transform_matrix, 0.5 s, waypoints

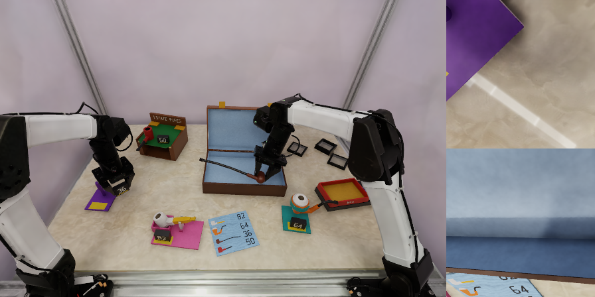R 319 -105 98, -25 29 -92, -21 -95 -24, 29. L 289 351 75, -3 0 -100, 67 -74 -2, 43. Camera -172 28 638, 76 -1 -65, -1 -100 1
right matrix: 0.945 -0.215 -0.247 0.319 -0.138 -0.946 0.294 -0.105 -0.297 -0.243 -0.923 0.098; gripper: 0.029
left matrix: 0.742 0.669 -0.033 0.289 0.670 -0.743 0.002 0.351 -0.023 -0.024 -0.999 0.075; gripper: 0.043

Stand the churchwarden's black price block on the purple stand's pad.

right matrix: 0.906 -0.310 -0.290 0.295 -0.159 -0.881 0.445 -0.072 -0.393 -0.356 -0.848 0.102; gripper: 0.000
left matrix: 0.923 0.385 -0.006 0.277 0.385 -0.923 -0.005 0.382 -0.008 0.002 -1.000 0.078; gripper: 0.000
